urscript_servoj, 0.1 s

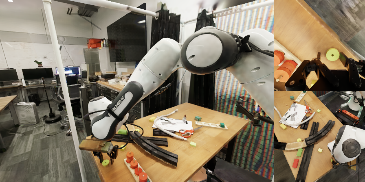R joints 14 40 7 -101 -9 138 83, 614 221 17, -3 -2 -100, 84 54 -3, 52. Camera 134 463 518, 69 -68 -24, -71 -71 -3
servoj([0.2453, 0.6898, 0.1162, -1.7574, -0.1504, 2.4078, 1.4561])
rq_move(96)

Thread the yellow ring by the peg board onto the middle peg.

servoj([0.2449, 0.6959, 0.1143, -1.7631, -0.1432, 2.4481, 1.4748])
rq_move(98)
